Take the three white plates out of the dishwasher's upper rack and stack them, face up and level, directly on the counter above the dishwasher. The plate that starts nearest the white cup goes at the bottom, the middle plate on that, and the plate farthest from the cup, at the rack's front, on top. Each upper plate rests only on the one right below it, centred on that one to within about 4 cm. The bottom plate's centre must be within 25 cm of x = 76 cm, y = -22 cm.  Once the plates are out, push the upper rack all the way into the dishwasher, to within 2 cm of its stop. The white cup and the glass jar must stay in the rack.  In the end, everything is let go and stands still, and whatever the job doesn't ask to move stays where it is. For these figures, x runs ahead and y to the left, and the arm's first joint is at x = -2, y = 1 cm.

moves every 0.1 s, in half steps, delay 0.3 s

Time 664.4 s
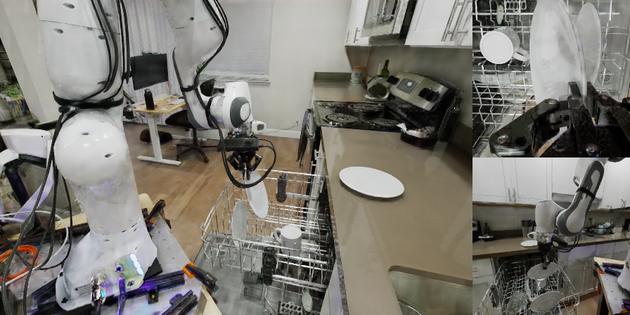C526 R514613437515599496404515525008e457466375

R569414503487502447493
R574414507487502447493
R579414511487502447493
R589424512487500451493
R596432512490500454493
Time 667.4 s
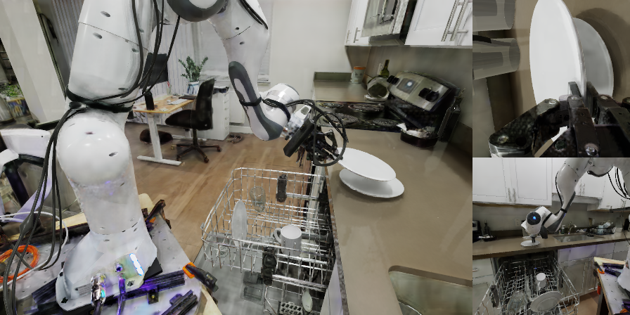C526 R593588425582551475452586516008e476477382

R546524520
R544524519
R542524518
R542524518498494501493
R540524517497494499493
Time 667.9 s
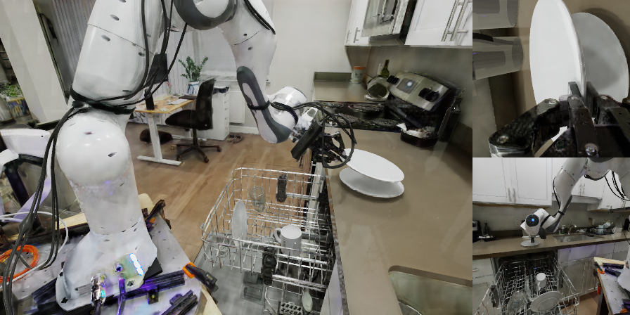C526 R599589425583549475453587515008e479480383

R534524519498494501493
R526524519498494501493
R524522518
R522522519
R522520519
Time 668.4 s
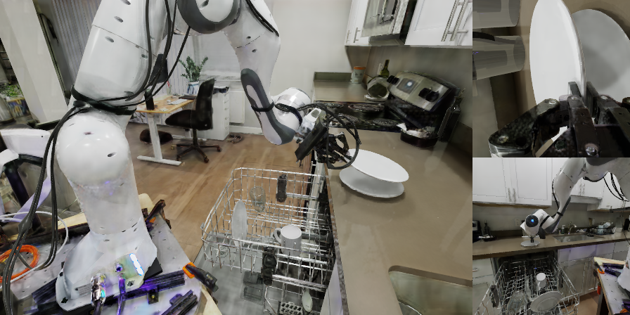C526 R603589425584549475454587515008e481481383

R520520516
R515514512
R509508506
R504500502
R500496500
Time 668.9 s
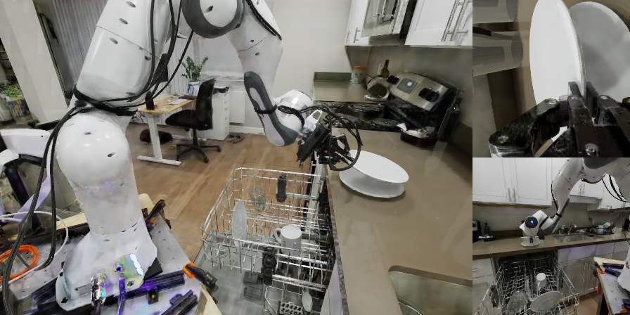C526 R605591427584549477453587515008e483483384

R497494499
R496494498
R493496497
R493496497
R493496497
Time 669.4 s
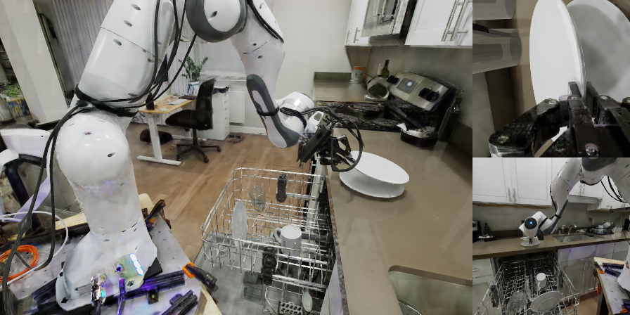C526 R606592428584549477453587514008e484485385

R493496497
R493496497
R493496497
R494510499
R494524499
R496536500
R497544502
R499548503
R502542503
R505538504
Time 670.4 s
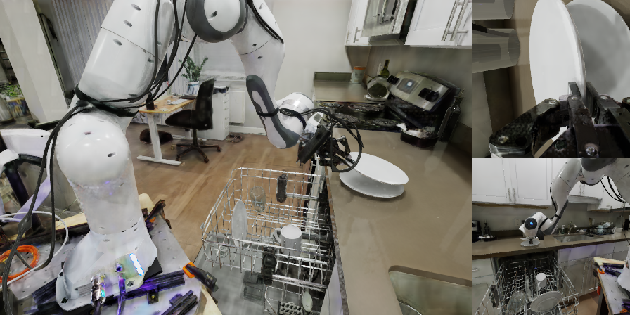C526 R605594428584549477452587513008e484485385

R506532506501504494493
R509530506501504494493
R510530508503504493493
R513526509503504493493
R516520506503504493493
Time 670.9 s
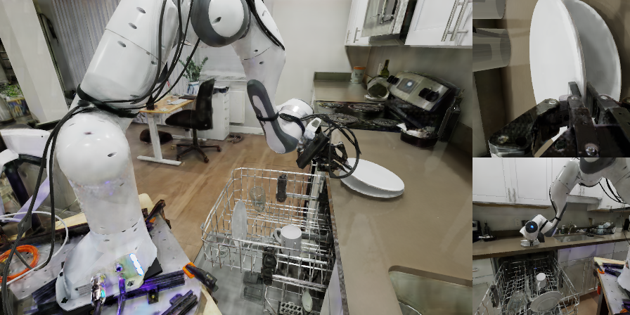C526 R604599427583551477451586511008e486487386

R516514506502504492493
R516510506502504492514
R515510505503504493509
R515510505503504493509
R510514505
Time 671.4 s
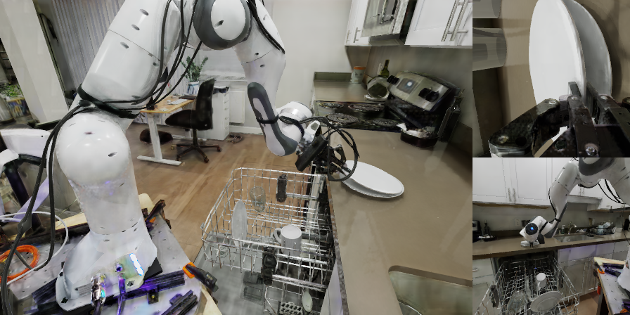C526 R604602428583551477450586511008e487488387

R507516503
R504512500
R502508499
hold
hold
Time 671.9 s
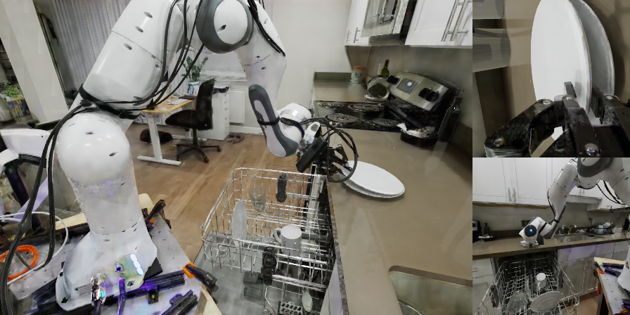C526 R605602428584548476454588513016e487490388

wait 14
R487492501
R474488505
R460484509
R450484511
R433478515
R420474516
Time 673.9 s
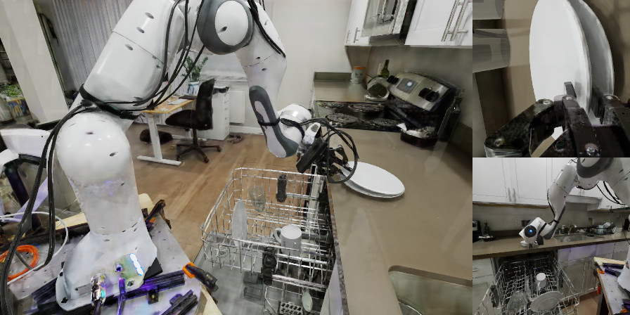C526 R605602429584548476454588513016e487490388

R403476515500504504500
R390480514502506506500
R386484512502506511500
R385506503503506519500
R387526494504506528500
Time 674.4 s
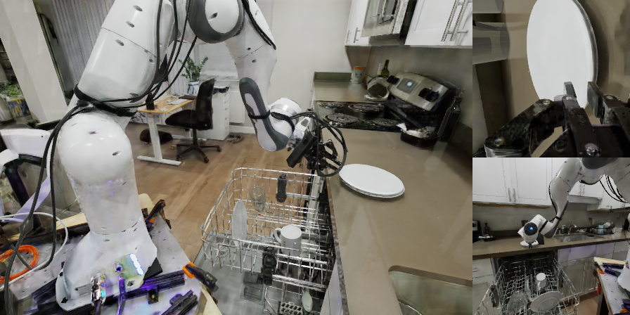C526 R596599433584549479452587513017e482485388

R398536490505504533500
R399544491505502537500
R399548494506500539500
R406544494505500537500
R402546496506500539500
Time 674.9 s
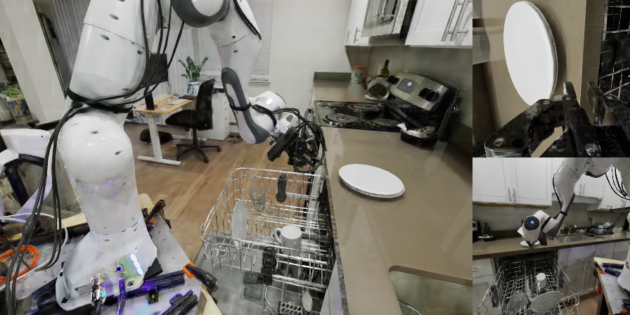C526 R578600436577560479443580517016e475478386

R401546497507500541500
R406542499508500538500
R405542497508498538506
R404544498509498540506
R408542498507498536505
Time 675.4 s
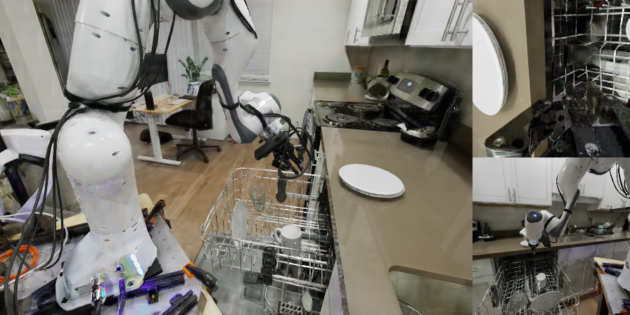C526 R562608436562576483427565522016e472475383

R405542497508498538500
R402544499506498539500
R406540499507498536500
R405540500508498538500
R402542499508500538500
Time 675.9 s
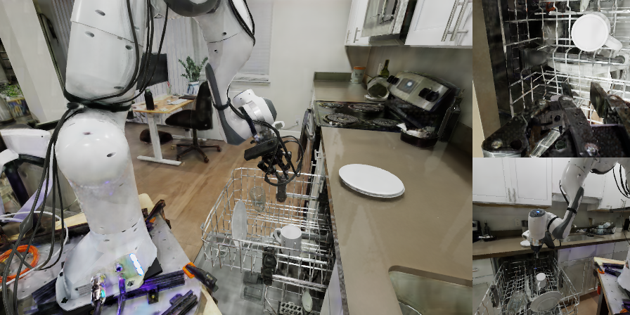C526 R547615437544589489415546525023e472474380

R409540499507500536500
R407542500508498538500
R404544502509498540500
R410544504509498537500
R411548505509498537505
